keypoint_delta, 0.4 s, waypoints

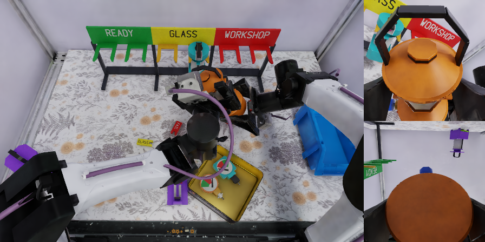R 129 533 356, -83 55 8, -6 6 -100, 87. L 85 446 357, 10 -7 99, 83 -55 -12, 76. Camera 708, 0 87 50, 100 -1 0

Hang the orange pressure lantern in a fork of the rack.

R500500500500498511499499488 L500500499466522506534477496
